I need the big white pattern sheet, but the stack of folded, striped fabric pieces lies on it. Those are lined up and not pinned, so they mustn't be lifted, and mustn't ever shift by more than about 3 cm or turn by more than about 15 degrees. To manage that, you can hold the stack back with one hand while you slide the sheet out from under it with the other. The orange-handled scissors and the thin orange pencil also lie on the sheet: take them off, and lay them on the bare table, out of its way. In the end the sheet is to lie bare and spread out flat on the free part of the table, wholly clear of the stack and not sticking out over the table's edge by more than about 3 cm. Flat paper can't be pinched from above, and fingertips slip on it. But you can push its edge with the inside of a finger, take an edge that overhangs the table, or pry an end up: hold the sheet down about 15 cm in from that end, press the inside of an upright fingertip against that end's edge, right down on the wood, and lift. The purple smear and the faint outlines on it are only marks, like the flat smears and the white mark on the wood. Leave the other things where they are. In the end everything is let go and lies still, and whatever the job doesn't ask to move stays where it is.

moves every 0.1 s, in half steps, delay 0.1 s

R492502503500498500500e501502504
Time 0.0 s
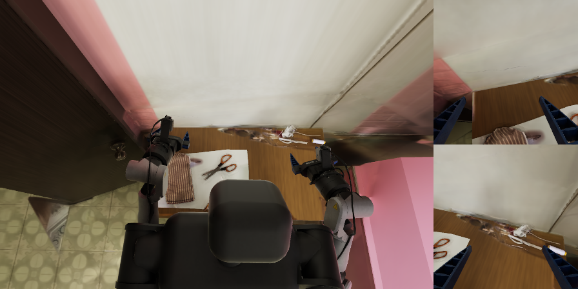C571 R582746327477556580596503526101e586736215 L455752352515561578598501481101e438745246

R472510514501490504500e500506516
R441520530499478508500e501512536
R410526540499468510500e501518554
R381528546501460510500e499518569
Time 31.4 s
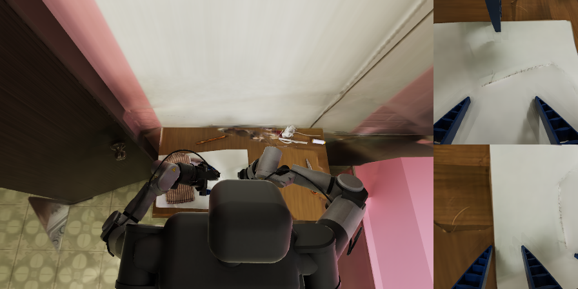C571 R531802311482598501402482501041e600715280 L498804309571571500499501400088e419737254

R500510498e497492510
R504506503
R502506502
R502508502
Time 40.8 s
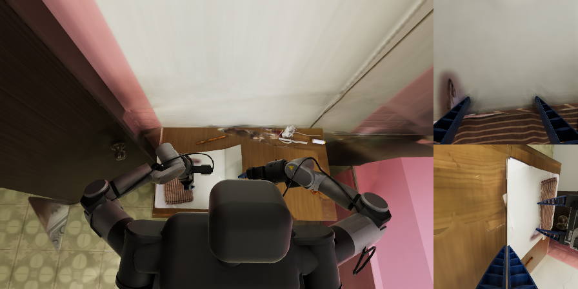C571 R523789311429570501430429501001e614712265 L470804314522597501506500400089e407717276

R526502499
R530502500
R530502500
R530502500
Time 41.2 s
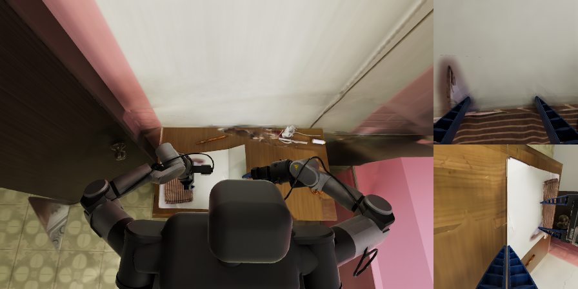C571 R528789311429570501430429501001e616710263 L470804314522597501506500400089e407717276

R532502498
R532502498
R532502500
R530502500
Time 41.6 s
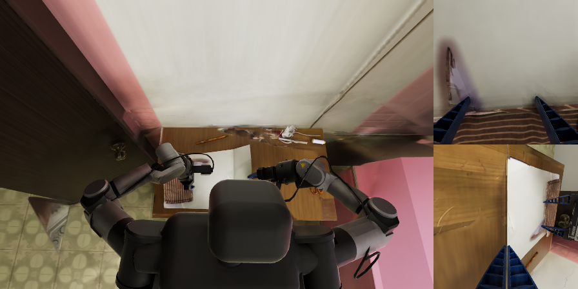C571 R534789310429570501430429501001e617709261 L470804314522597502506500400089e407717276

R532502500
R532502498
R532502500
R530500500
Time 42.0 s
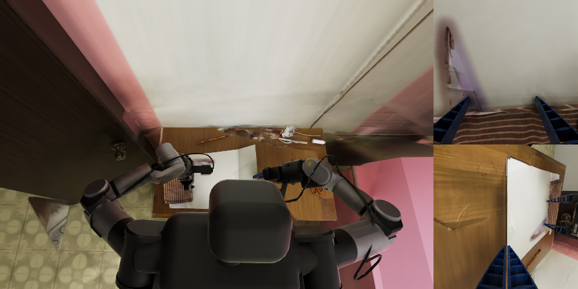C571 R540789310429570501430429501001e619707259 L470804314522597502506500400089e407717276

R532500500
R532502498
R530502498
R530502500
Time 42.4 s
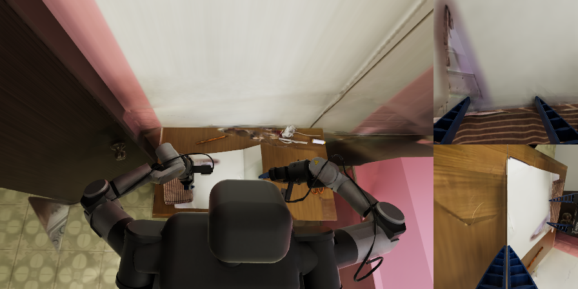C571 R546789310429570501430429501001e620706257 L470804314522597502506500400089e407717276

R532502500
R532502500
R532500498
R530500500
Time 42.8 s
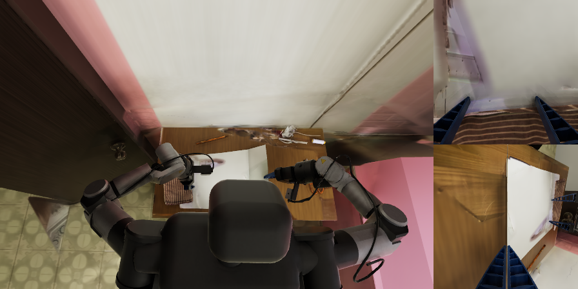C571 R552789310429570501430429501001e621705256 L470804314522597502506500400089e407717276

R530502500
R530502500
R532500498
R532500498
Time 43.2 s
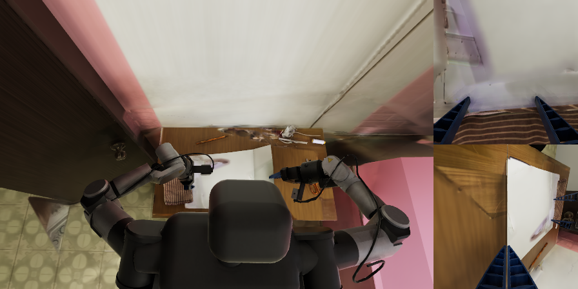C571 R558789310429570501430429501001e621705255 L470804314522597502506500400089e407717276

R530500500
R530502500
R530500500
R530500498
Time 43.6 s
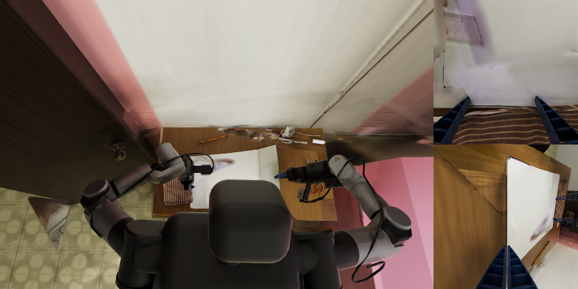C571 R564789310429570501430429501001e622704254 L470804314522597502506500400089e407717276

R528500500
R520502499
R516500500
R516500498
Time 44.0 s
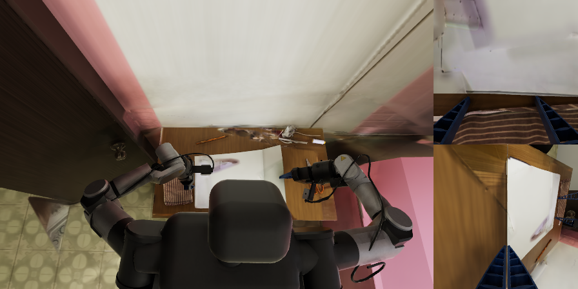C571 R568789310429570501430429501001e622704254 L470804314522597502506500400089e407717276

R518500500
R518500500
R516500500
R514500500
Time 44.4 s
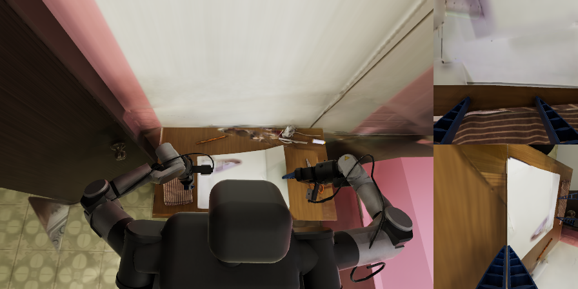C571 R572789310429570501430429501001e622703254 L470804314522597502506500400089e407717276

R512500500
R512500500
R510498501
R508498501
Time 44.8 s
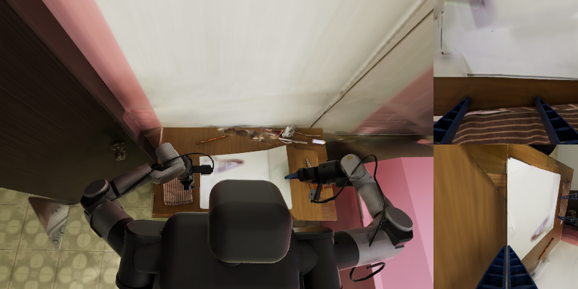C571 R574789310429570501430429501001e622703254 L470804314522597502506500400089e407717276

R508498501
R510500501
R510500501
R508498503
